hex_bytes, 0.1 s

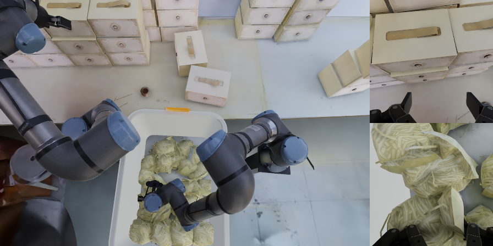R -178 1249 -53, -16 99 1, 98 16 -13, 59. L -491 676 620, 5 88 46, 99 0 -11, 87. Camera 1087, 1 95 31, 100 -1 0

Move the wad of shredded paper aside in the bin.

80A8037D3800800800CBB800800800800800800009
